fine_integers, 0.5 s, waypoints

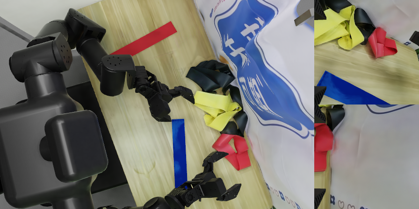R 484 -236 139, 82 10 -56, 12 -99 0, 108. L 369 -1 80, 54 -50 -68, -84 -36 -41, 108. Camera 273 5 1314, 0 4 -100, 96 -26 -1
48418,-23623,13934,-27199,-1663,-14361,10780,36867,-130,7971,22164,-17465,12320,10780

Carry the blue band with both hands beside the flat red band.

48418,-23623,13934,-27199,-1663,-14361,10780,34467,-3036,6212,18922,-21218,5422,10780
